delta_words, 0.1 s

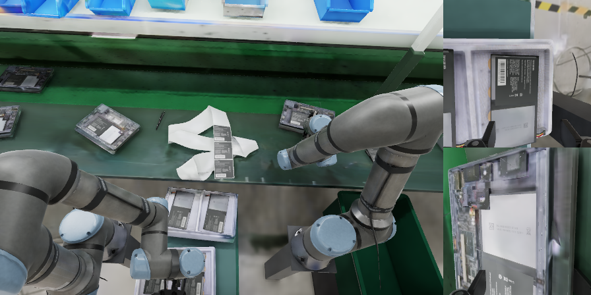R 443 943 732, 19 79 58, -24 61 -75, 87. L -193 1031 107, -43 90 2, -90 -43 -1, 68. Camera 975, 2 84 54, 100 -3 0

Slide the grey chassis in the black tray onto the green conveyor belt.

R right 23 away 67 tipaway 0 open 1 L left 1 up 1 away 2 tipnear 1 tipright 1 open 2
